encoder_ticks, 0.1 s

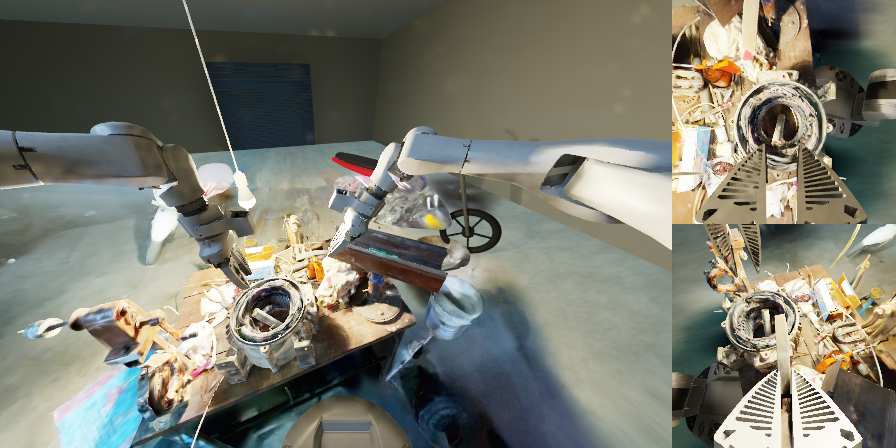R joints 41 -40 -90 -100 51 -49 50, 512 50 335, -3 51 -86, 100 1 -2, 12. L joints -97 77 151 -126 -36 52 -61, 415 299 323, 2 -16 -99, -97 -25 2, 44. Base. Camera 51 27 760, 83 1 -56, 0 -100 -1
2520,1598,1021,911,2632,1495,2615,12,943,2921,3767,616,1639,2636,1355,44,0,0,2048

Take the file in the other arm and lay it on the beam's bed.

2540,1570,1047,902,2673,1422,2577,0,935,2913,3768,621,1627,2633,1360,45,0,0,2049
